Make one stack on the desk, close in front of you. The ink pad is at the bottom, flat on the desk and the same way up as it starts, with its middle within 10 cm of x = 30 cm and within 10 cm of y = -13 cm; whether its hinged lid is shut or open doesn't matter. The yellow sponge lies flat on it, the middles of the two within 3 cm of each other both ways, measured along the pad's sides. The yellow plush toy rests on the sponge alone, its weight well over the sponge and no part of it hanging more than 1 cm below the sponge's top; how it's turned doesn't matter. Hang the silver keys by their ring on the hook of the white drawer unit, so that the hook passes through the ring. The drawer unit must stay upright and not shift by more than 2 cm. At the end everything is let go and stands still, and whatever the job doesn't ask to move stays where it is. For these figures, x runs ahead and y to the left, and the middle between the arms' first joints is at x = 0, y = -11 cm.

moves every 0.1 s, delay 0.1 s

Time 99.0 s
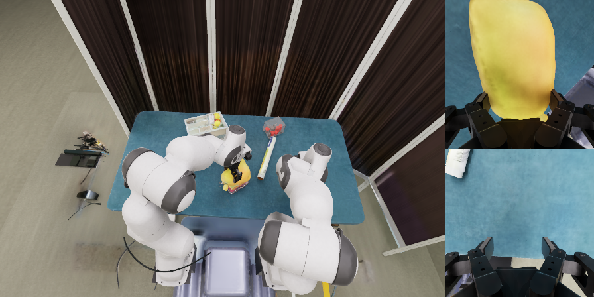C558 R591769366500600500600500502065e547648272 L509778382495599484556489418075e455645315

L503512503
L504513504
L504515505
L504513505
L503511505
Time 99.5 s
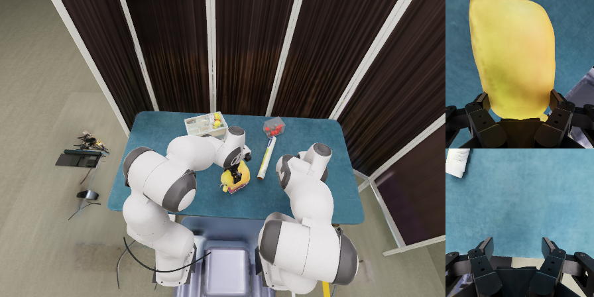C558 R591770365500600500600500502065e547648272 L509780381495599484556489418075e455646316

L503509505
L503508505
L503507505
L503507505
L502507504
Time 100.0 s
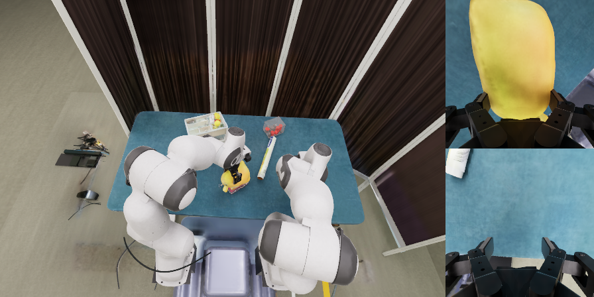C558 R591769366500600500600500502065e547648272 L509781381496599484556489418075e456646317

L502505503
L502503503
L502501502
L502500502
L502500501
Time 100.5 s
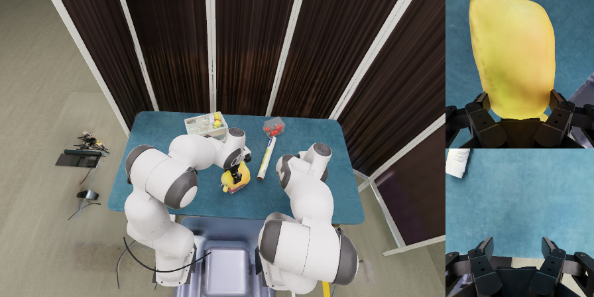C558 R591769366500600500600500502065e547648272 L510783382495599484555489417075e456646318

hold
hold
hold
hold
hold
L500500499500501500514
